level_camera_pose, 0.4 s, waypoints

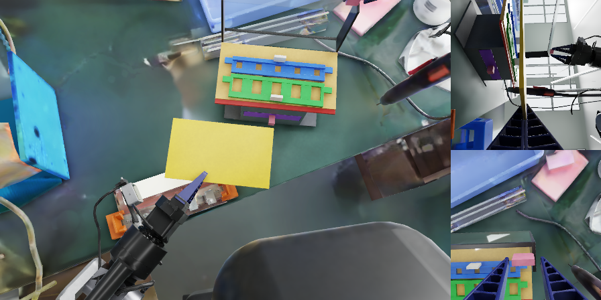R 248 639 456, 4 95 32, 99 0 -11, 37. L -46 769 136, 59 0 81, 0 -100 0, 3. Camera 919, 0 97 24, 100 0 0
R562660364504595532599500489037 L488692284559500581500400500003

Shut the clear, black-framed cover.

R562660364504595532599500489023 L488692284559500581500400500000
